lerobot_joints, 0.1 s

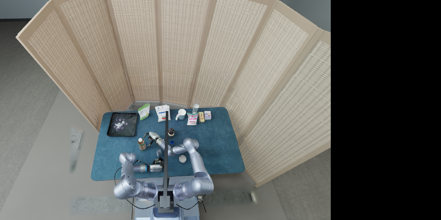R joints 90 -100 12 -78 -16 46 7, 404 169 133, -39 82 -42, 90 43 0, 78, tips -25 82 122, -44 150 131, -35 75 73, -49 70 65, -64 71 56. L joints -63 -117 56 -57 82 96 85, 258 43 35, 76 -26 -60, -45 -87 -19, 36, tips 9 94 117, 31 129 142, 37 66 97, 46 70 74, 63 69 66. Camera -108 -5 1397, 56 0 -83, -1 -100 -1
{"right_j1.pos": 90.2, "right_j2.pos": -99.6, "right_j3.pos": 11.9, "right_j4.pos": -77.7, "right_j5.pos": -15.6, "right_j6.pos": 45.9, "right_j7.pos": 7.0, "right_grip.pos": 78, "right_thumb_x.pos": -25.4, "right_thumb_y.pos": 81.6, "right_thumb_z.pos": 122.1, "right_index_x.pos": -44.3, "right_index_y.pos": 150.4, "right_index_z.pos": 130.9, "right_middle_x.pos": -34.7, "right_middle_y.pos": 75.0, "right_middle_z.pos": 73.2, "right_ring_x.pos": -49.1, "right_ring_y.pos": 70.1, "right_ring_z.pos": 64.8, "right_little_x.pos": -63.8, "right_little_y.pos": 71.5, "right_little_z.pos": 55.7, "left_j1.pos": -63.3, "left_j2.pos": -117.0, "left_j3.pos": 55.7, "left_j4.pos": -57.2, "left_j5.pos": 81.7, "left_j6.pos": 95.7, "left_j7.pos": 84.9, "left_grip.pos": 38, "left_thumb_x.pos": 9.1, "left_thumb_y.pos": 94.0, "left_thumb_z.pos": 116.6, "left_index_x.pos": 30.6, "left_index_y.pos": 129.0, "left_index_z.pos": 142.4, "left_middle_x.pos": 37.1, "left_middle_y.pos": 66.4, "left_middle_z.pos": 96.9, "left_ring_x.pos": 46.2, "left_ring_y.pos": 69.9, "left_ring_z.pos": 73.9, "left_little_x.pos": 62.8, "left_little_y.pos": 69.2, "left_little_z.pos": 66.3}

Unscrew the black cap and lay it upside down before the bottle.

{"right_j1.pos": 90.2, "right_j2.pos": -99.6, "right_j3.pos": 11.9, "right_j4.pos": -77.7, "right_j5.pos": -15.6, "right_j6.pos": 45.9, "right_j7.pos": 7.0, "right_grip.pos": 85, "right_thumb_x.pos": -25.2, "right_thumb_y.pos": 82.0, "right_thumb_z.pos": 121.9, "right_index_x.pos": -44.2, "right_index_y.pos": 149.9, "right_index_z.pos": 130.9, "right_middle_x.pos": -34.7, "right_middle_y.pos": 75.0, "right_middle_z.pos": 73.2, "right_ring_x.pos": -49.1, "right_ring_y.pos": 70.1, "right_ring_z.pos": 64.8, "right_little_x.pos": -63.8, "right_little_y.pos": 71.5, "right_little_z.pos": 55.7, "left_j1.pos": -61.3, "left_j2.pos": -118.4, "left_j3.pos": 56.7, "left_j4.pos": -52.3, "left_j5.pos": 82.1, "left_j6.pos": 94.8, "left_j7.pos": 84.6, "left_grip.pos": 0, "left_thumb_x.pos": 9.2, "left_thumb_y.pos": 94.0, "left_thumb_z.pos": 116.7, "left_index_x.pos": 30.6, "left_index_y.pos": 129.2, "left_index_z.pos": 142.4, "left_middle_x.pos": 37.1, "left_middle_y.pos": 66.4, "left_middle_z.pos": 96.9, "left_ring_x.pos": 46.2, "left_ring_y.pos": 69.9, "left_ring_z.pos": 73.9, "left_little_x.pos": 62.8, "left_little_y.pos": 69.2, "left_little_z.pos": 66.3}
